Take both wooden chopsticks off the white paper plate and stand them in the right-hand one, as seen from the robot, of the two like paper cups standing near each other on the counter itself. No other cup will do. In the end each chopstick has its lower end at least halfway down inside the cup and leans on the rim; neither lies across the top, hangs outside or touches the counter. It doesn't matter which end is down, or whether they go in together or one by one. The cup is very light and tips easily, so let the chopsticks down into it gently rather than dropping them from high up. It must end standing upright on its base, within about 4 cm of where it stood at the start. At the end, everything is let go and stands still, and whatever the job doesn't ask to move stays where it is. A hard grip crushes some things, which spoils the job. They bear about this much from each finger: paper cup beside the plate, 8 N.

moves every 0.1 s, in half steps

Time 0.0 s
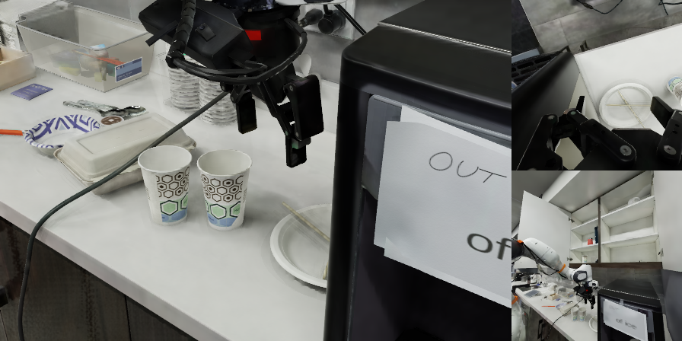C530 R504589412509599505446501584089e403487348

R499516524496488501460
R496532547492476501460
R504554578486462502460
R514562589484452502460
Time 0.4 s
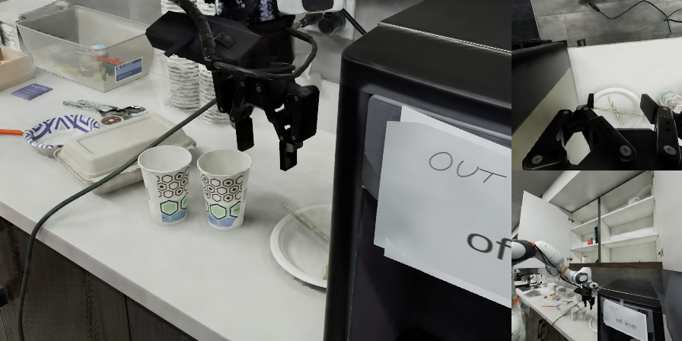C530 R503597424507600499428506569061e411487356

R523568596482448504460
R529570593480446505470
R536568588478442505480
R538566586478440505489
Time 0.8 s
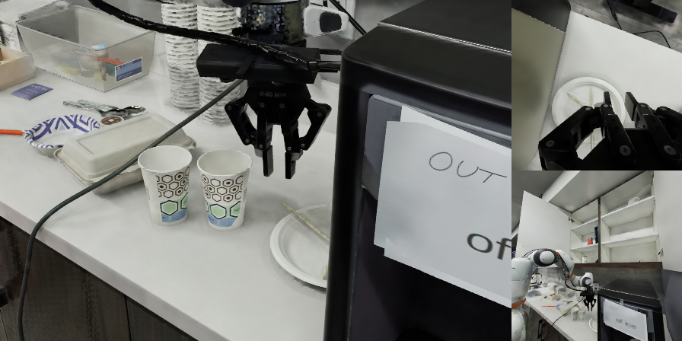C530 R509613444507599487405510530026e429493376

R539564584478442505500
R541566579478442503500
R542564575480442503500
R544562571480442505500
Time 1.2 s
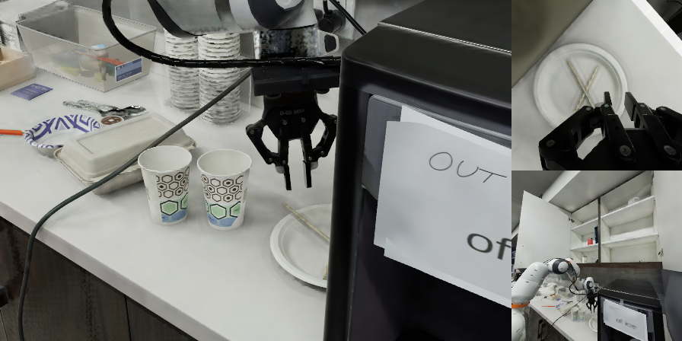C530 R516628461513596477402509484025e441507394

R542556561478442505500
R540554557478442503500
R530540542484454502500
R524528529488466502500
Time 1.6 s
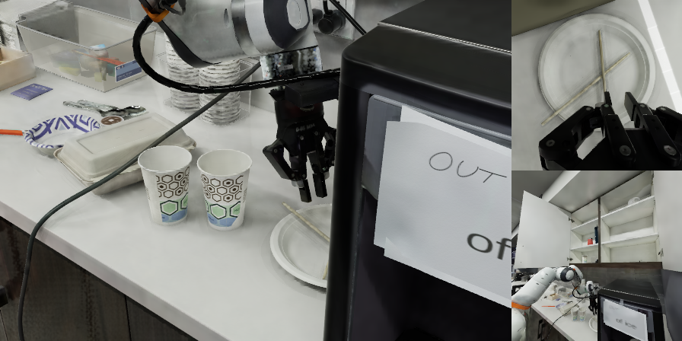C530 R522639471520593470414502449025e448520405

R516508512494482501500
R505500505
R498496498
R498496498
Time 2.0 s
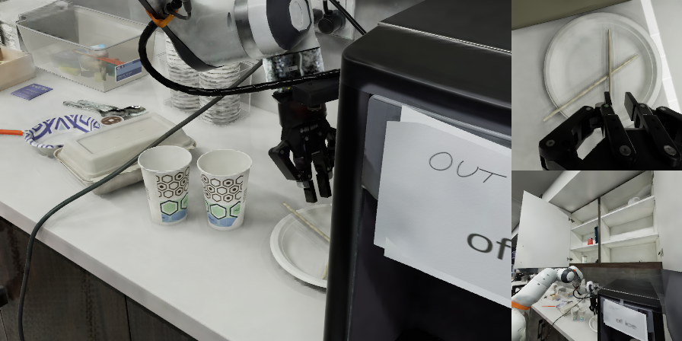C530 R524640472522593470418501443025e449522406

hold
hold
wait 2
R502522500
R506542501498498500500
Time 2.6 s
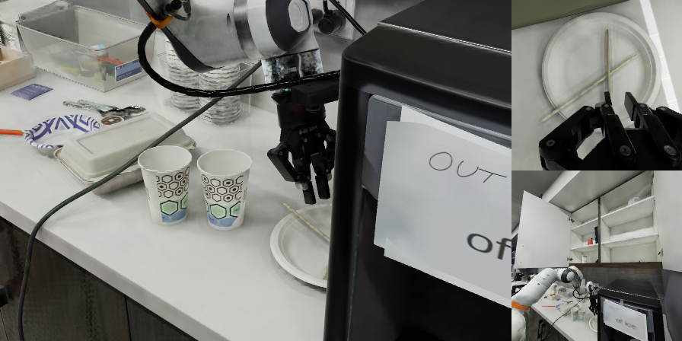C530 R524642472522593469418500443025e449523407

R508564503
R509566505
R504548503
R504534503
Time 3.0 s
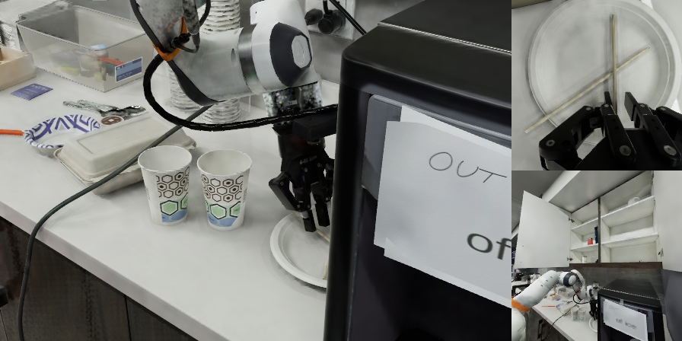C530 R525654472522593469418500442025e452529410

R504520503
R504516501
R502510502500498500475
R502504502500498500475
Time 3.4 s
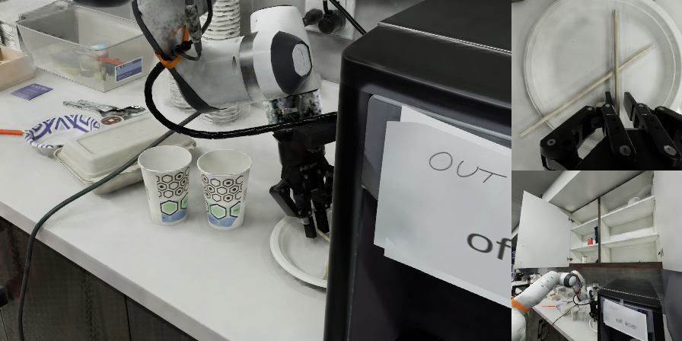C530 R525656472522592469419500442017e452531410

R503502504502500500478
R502502502502500500488
hold
hold
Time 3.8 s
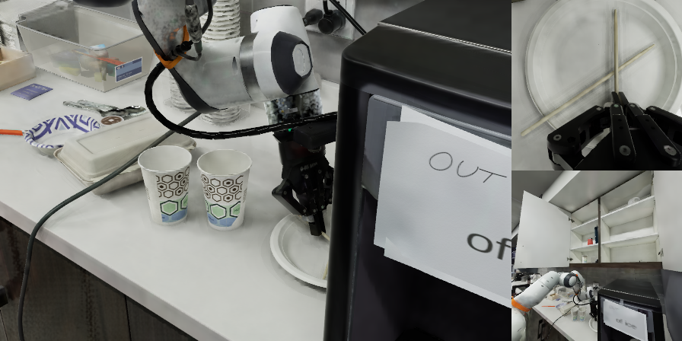C530 R525656472522593469419500442005e452530410

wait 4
R496488499507500505496
R493476495513500510496
R476442489527500521496
R462418487536500527496
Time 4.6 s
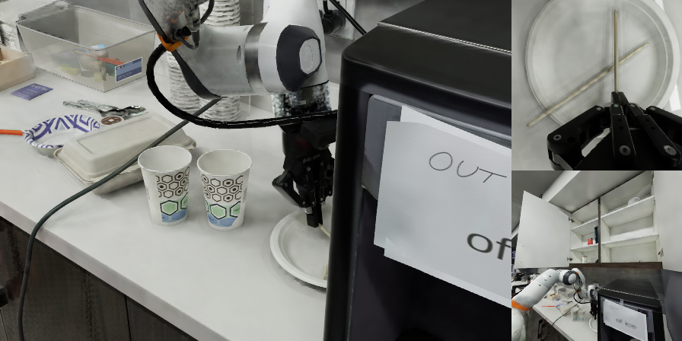C530 R522649472512598483419500442005e453522402

R442396490540500531496
R433394495540500531496
R422396504540498529496
R422396506538498527496
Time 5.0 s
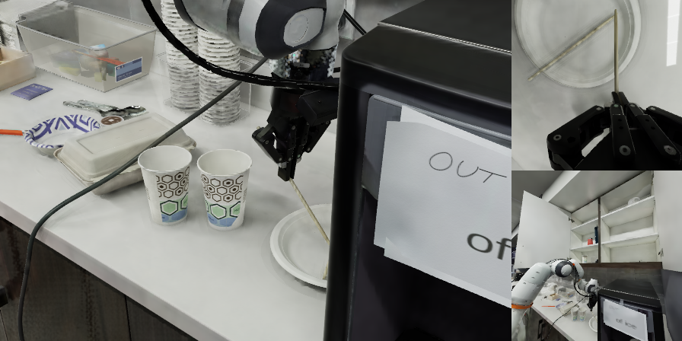C530 R509627471491599513418500442005e448505384

R419398513536500527496
R416400519536498527496
R415402530536498527496
R416406535536498527496
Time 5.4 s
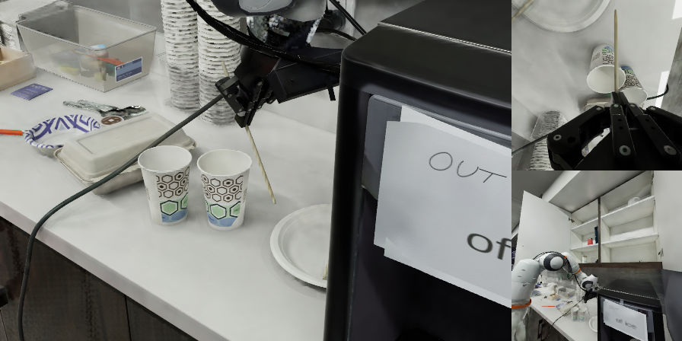C530 R493606476472588538418500442005e438496375

R421420557538498527496
R429436572538500529496
R455472571529498522496
R482498561520498513496
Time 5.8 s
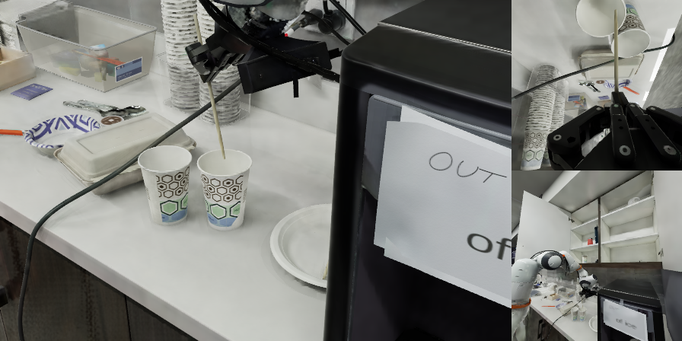C530 R481596489459571557418499442005e436495374

R497506535509498507496
R496500513
R496490501
R494492501
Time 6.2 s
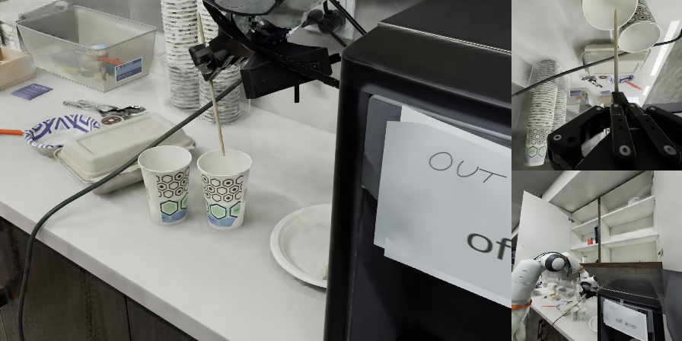C530 R482596492457568559419499442005e440496375

R494498501
R498498500
hold
hold
hold
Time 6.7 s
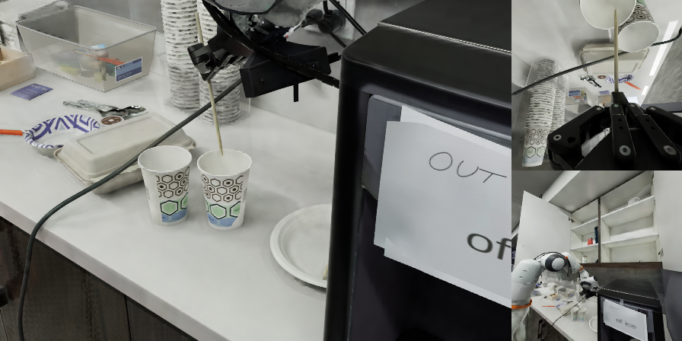C530 R481596492457569559419499441005e440497375

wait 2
R500518500
R502540500
R504568499
R504582501
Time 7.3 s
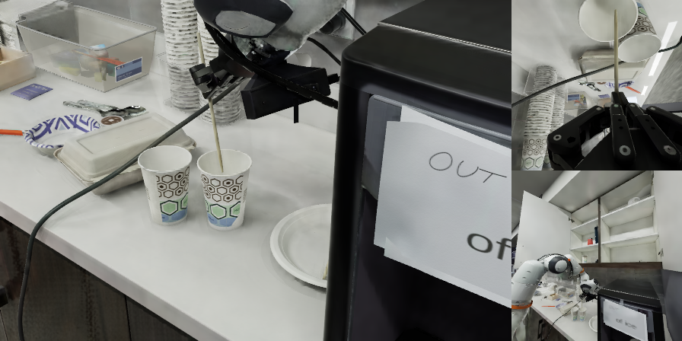C530 R481606492456568558419498441005e445499376

R502584502
R501580504
R501562504
R503548504
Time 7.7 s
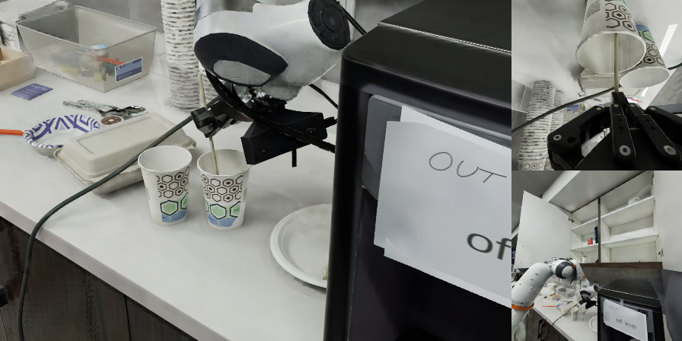C530 R481621492456569558419498441005e452505379

R503530504
R502522502
R500512502
hold
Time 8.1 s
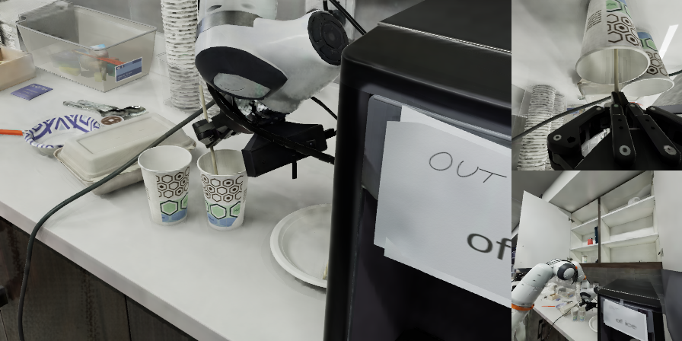C530 R481625492456568558419499441005e454507380

hold
hold
hold
hold
hold
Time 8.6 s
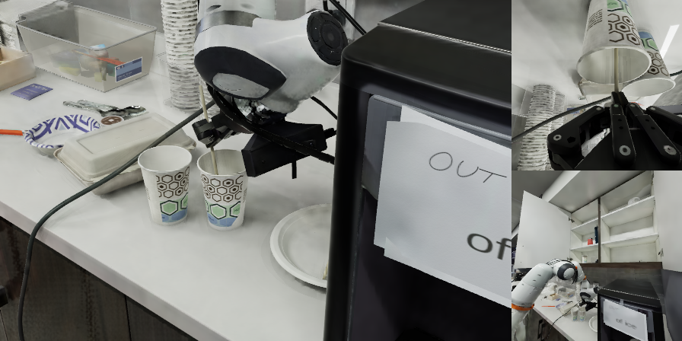C530 R481625492457568559419499441005e454507381

R500500500502502500521
R500500500502502500521
R500500498500500500520
R500496500500500500510
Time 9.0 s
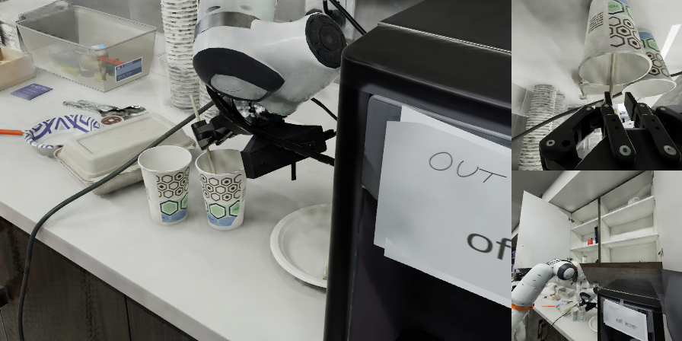C530 R482625492457568559419500442025e454507381

R500496500
hold
hold
hold
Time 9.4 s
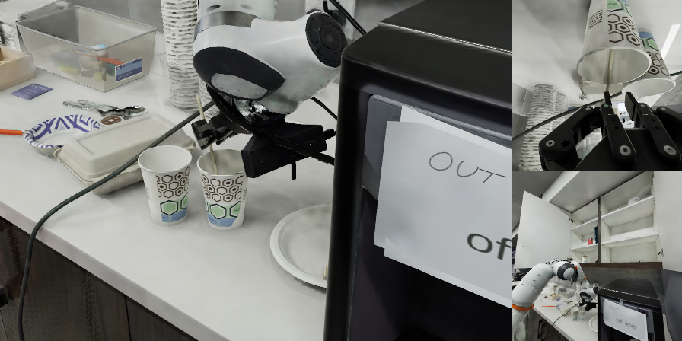C530 R482625492457568559419499442026e453507380

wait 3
R515496490488508498500
R530490482475518497500
R555490474461528493500
R571498474453534492500
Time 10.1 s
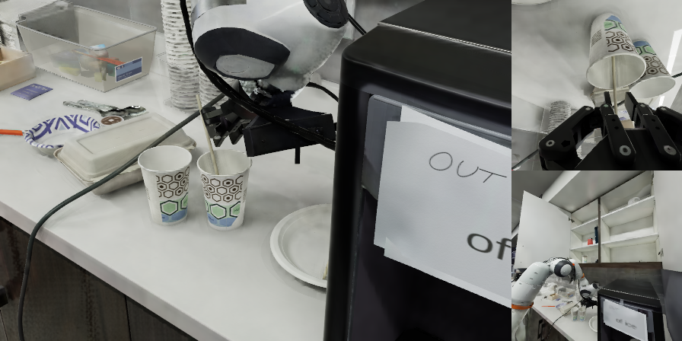C530 R490623488468580550410491457026e449504382

R591514474448536491500
R600520477449536493500
R604528476449536493500
R606530478449536493500
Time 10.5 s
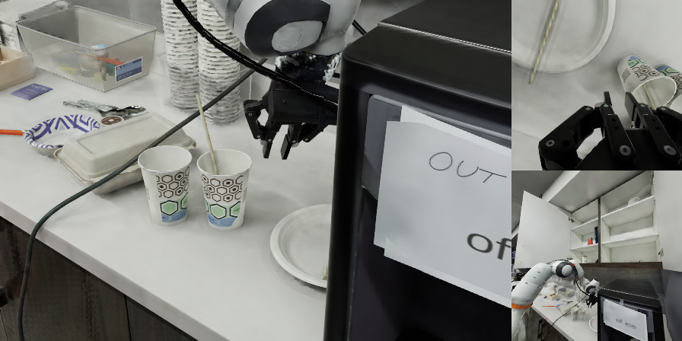C530 R510627482483596524402486489026e450509390

R603534482449536493500
R601536484447538493500
R593540486449536493500
R585540487451534492500
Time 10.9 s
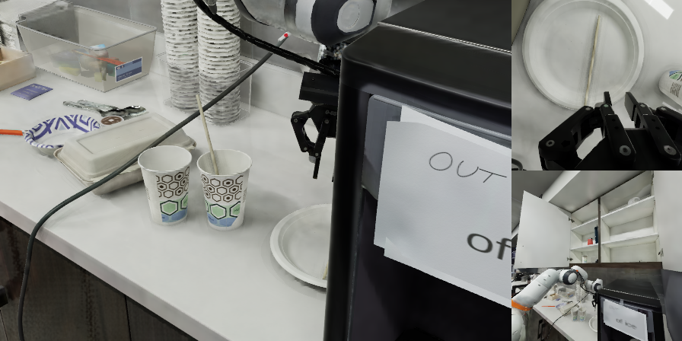C530 R529635477490599491403492521026e456527403

R559532492459528493500
R540526495467522494500
R518510500483512496500
R508500501496502497500
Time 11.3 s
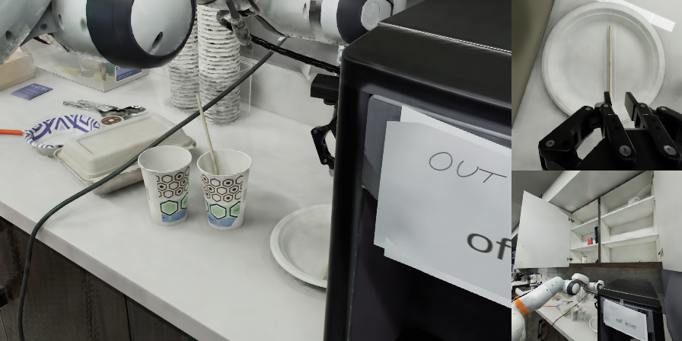C530 R536640476490596474406500534026e460546411

R504494499
hold
R502504502
hold
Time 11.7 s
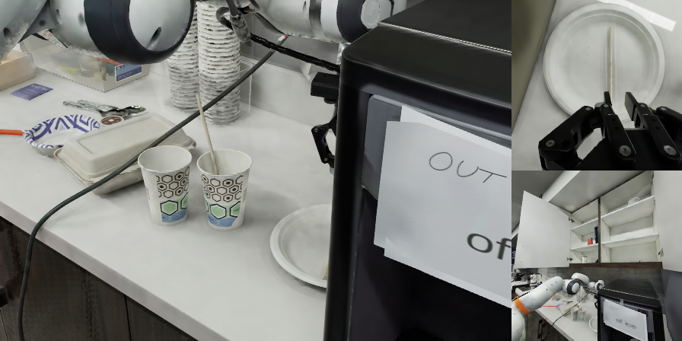C530 R536640476490596474406500534026e460545411

hold
hold
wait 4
R498522498
R496544497
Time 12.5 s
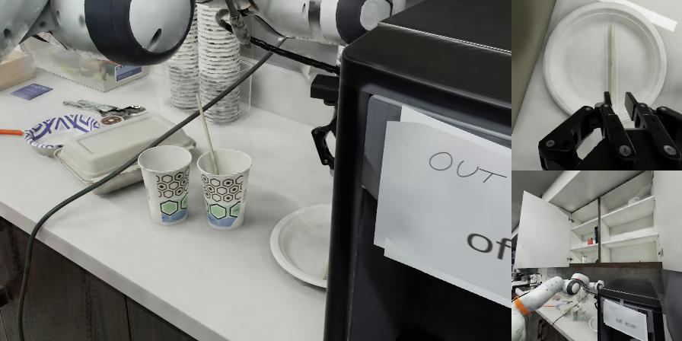C530 R536642476491596474406500534026e460547412

R498564498
R500566500498500500500
R500548500
R500534502
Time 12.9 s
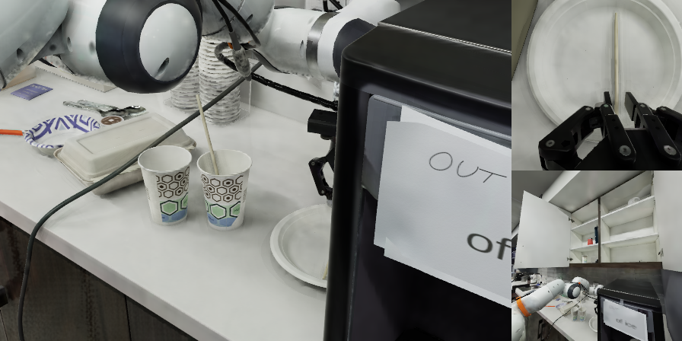C530 R536655476491596473406501534026e461553413

R500516502
R500512502
R500510500502500500475
R500504500502500500475
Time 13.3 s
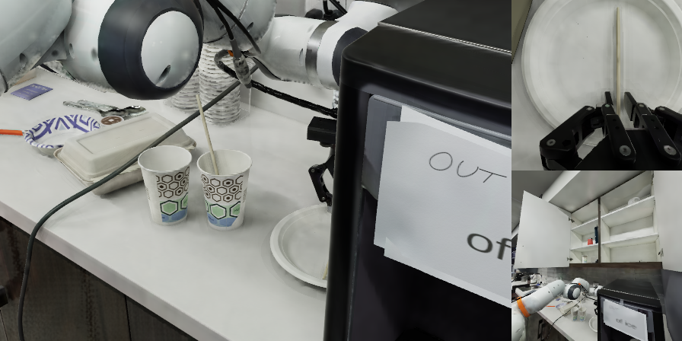C530 R536657476491596473406501534018e461555413

R500498500502500502477
R498496500500500502488
hold
hold
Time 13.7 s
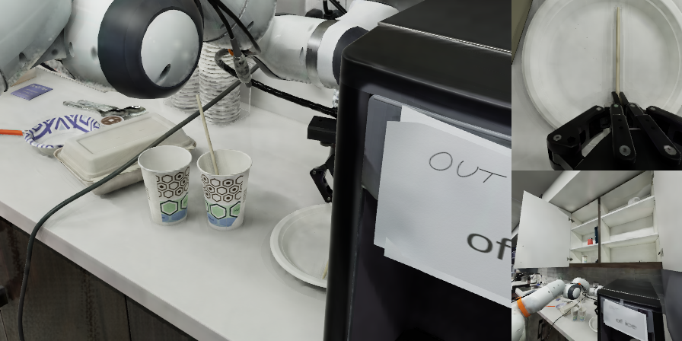C530 R536657476491596473406501534005e461554413

hold
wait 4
R494486503510496501496
R487470506518492500496
R470436504532488500496
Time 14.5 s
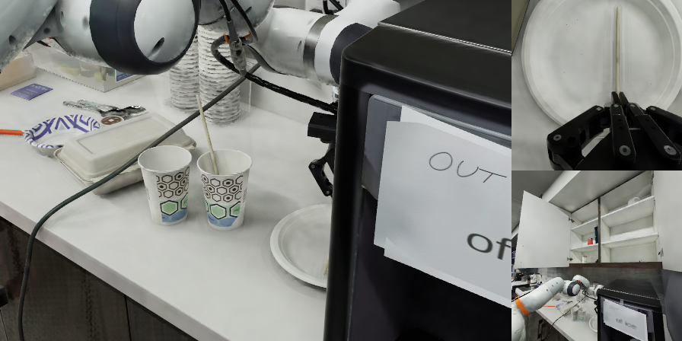C530 R535652478492598482404497529005e460545410

R472450500524490501496
R464440499530488500496
R453422512540480501496
R433386513552476499496
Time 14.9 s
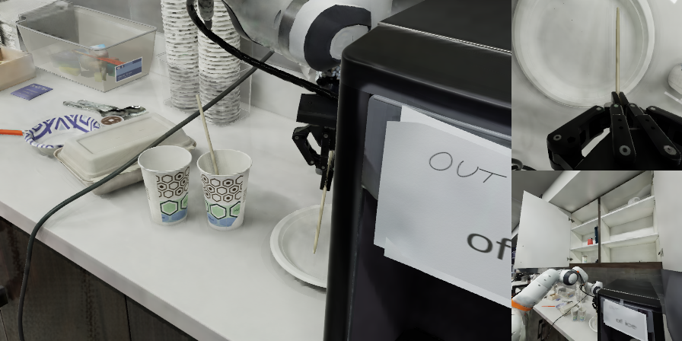C530 R526636481492599508402491515005e455522399

R424376506551476501496
R427392512551478501496
R426402518553478501496
R422398517553478501496
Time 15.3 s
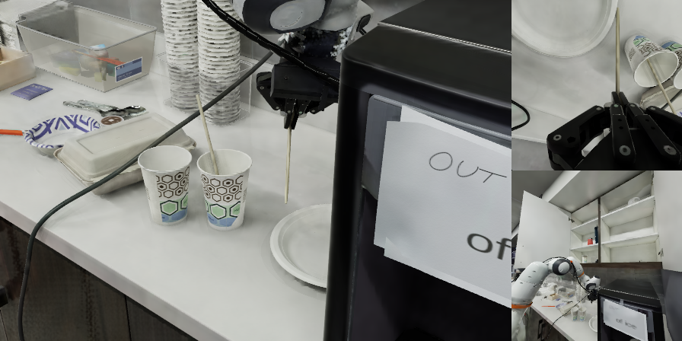C530 R511611485487589543401488493005e445502382

R418410517553476501496
R420420521553476501496
R424448522551478501496
R426464522551478501496
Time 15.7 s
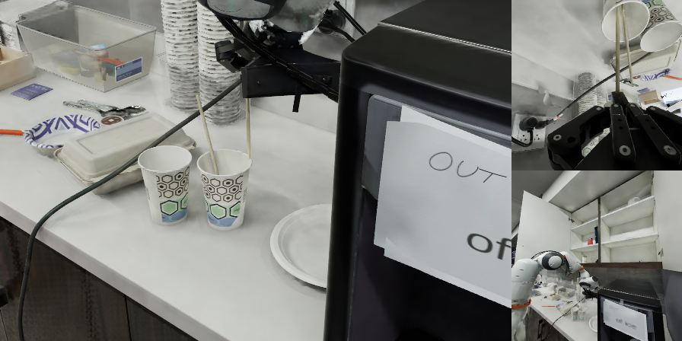C530 R494595490475567570404494472005e437495374

R442494520538484501496
R461510513528488500496
R483510506512494500496
R496504501
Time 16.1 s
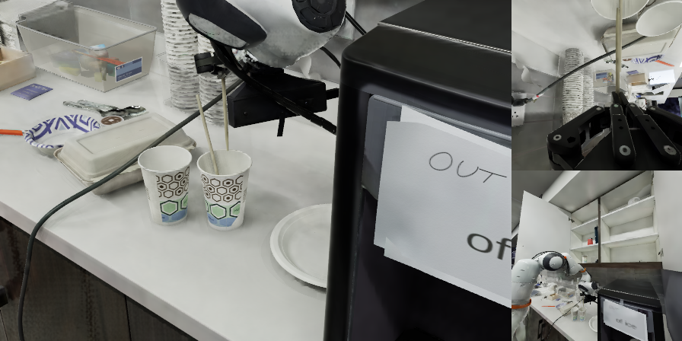C530 R488596493469554579407499464005e438495374

R501500496
R497502496
R497504496
hold
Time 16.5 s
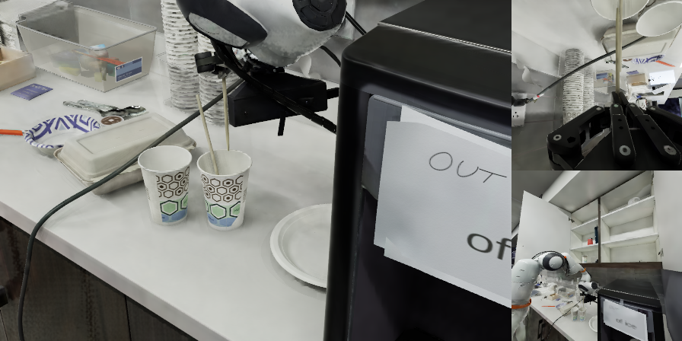C530 R488596493469554578407499464005e438495374

hold
hold
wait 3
R502520502
R507540505502502498496
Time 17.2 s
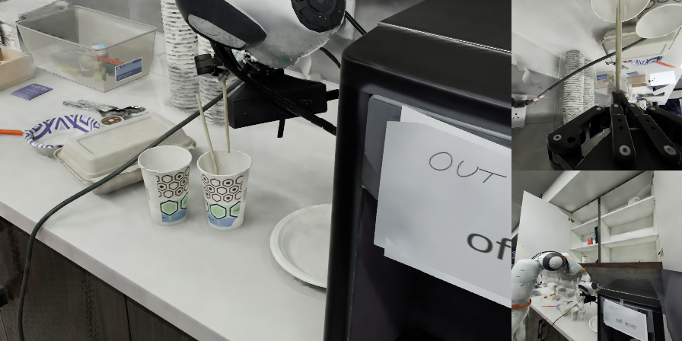C530 R488598493470555578407499464005e439496374

R507570507
R507580507
R507582507
R507578507
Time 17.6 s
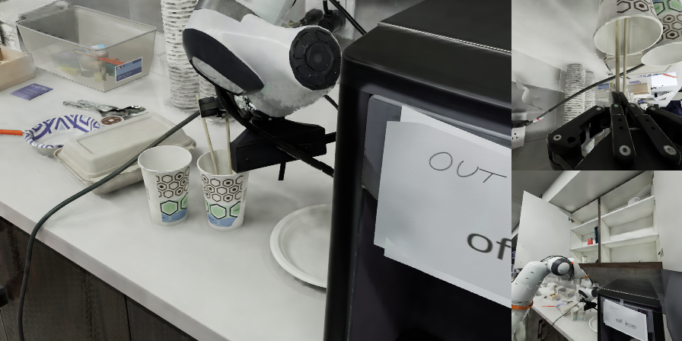C530 R489615493470554579406500465005e449502377

R503564506
R503550504
R503528504
R503520504
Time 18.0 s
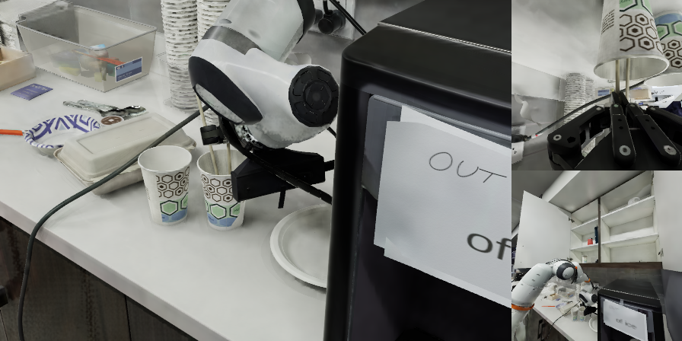C530 R489624493470554579406500465005e454507380

R501510504
R503504504
hold
hold
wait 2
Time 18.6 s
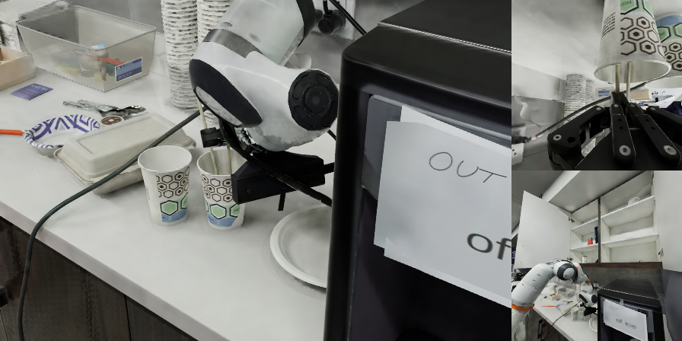C530 R489625493471554579406500465005e455508380

R500502502500500500521
R500502500500500500521
R500500500500500500519
R500500500500500500510
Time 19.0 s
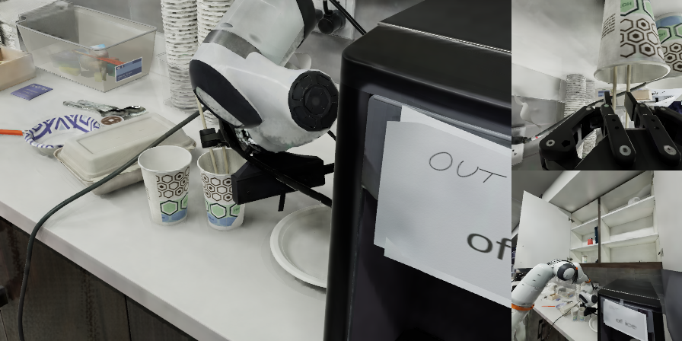C530 R489625494471554579406500465025e455508380

R503490494496500497500
R504480487491500495500
R506458473481500494500
R507448465475498493500
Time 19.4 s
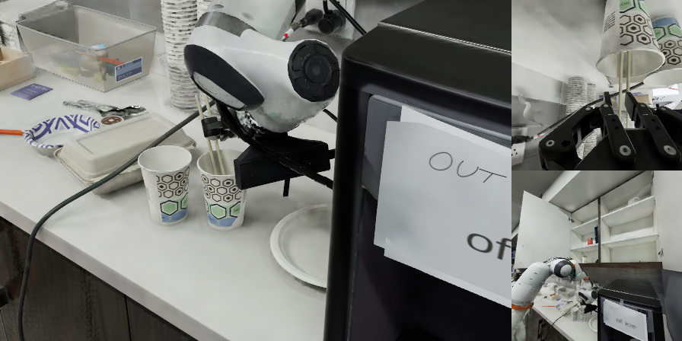C530 R491620490473562574406501465026e449503379

R511440460470498490500
R509440458470500490500
R506454467475500493500
R503466475481500494500
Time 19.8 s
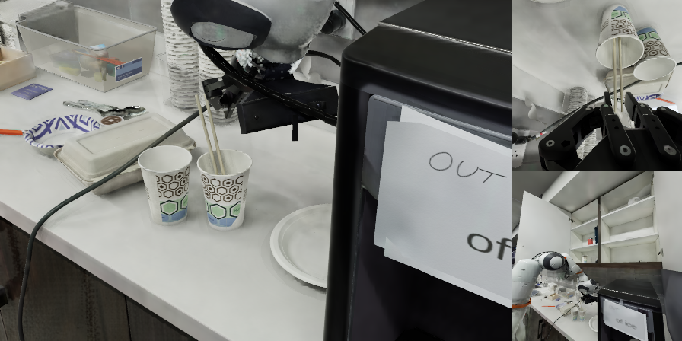C530 R493608484478576561406501465026e437495376

R502490488490500499500
R501498494
R500502498
R500502498
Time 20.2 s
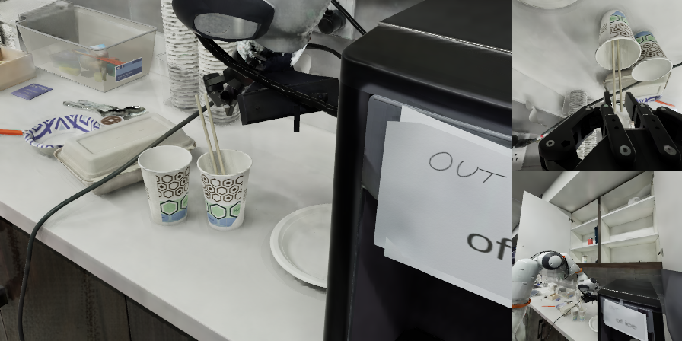C530 R493607483478578559406500465026e435495376

hold
hold
hold
hold
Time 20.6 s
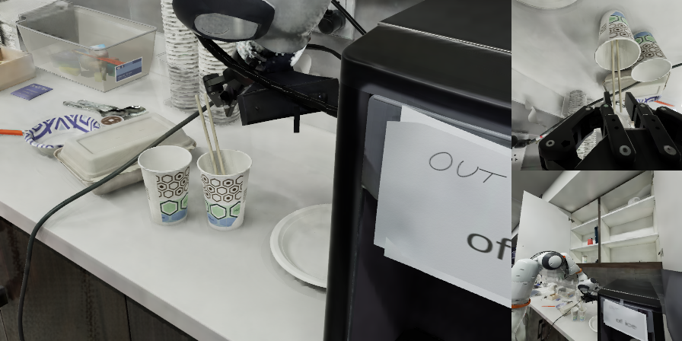C530 R493607483478578559406500465026e435495376

hold
hold
hold
hold
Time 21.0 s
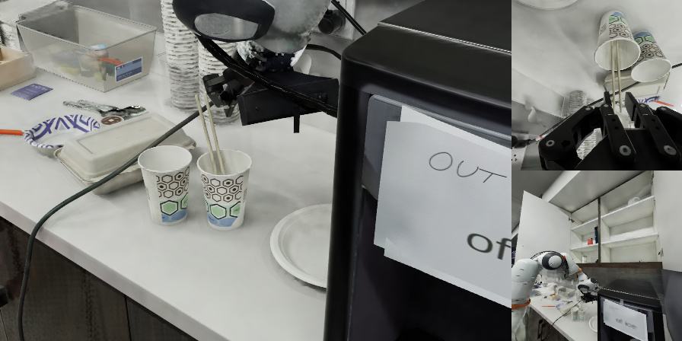C530 R493607483478578559406500465026e435495376

hold
hold
hold
hold
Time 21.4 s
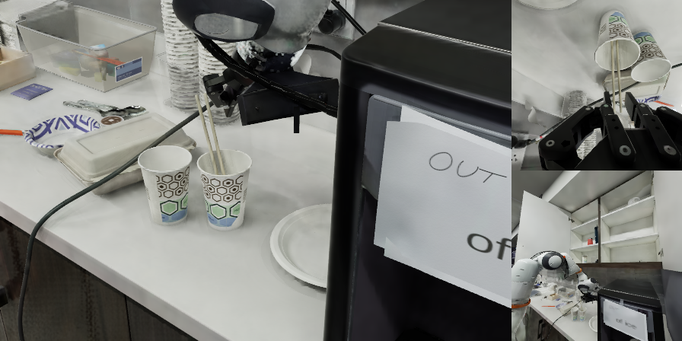C530 R493607483478578559406500465026e435495376

done
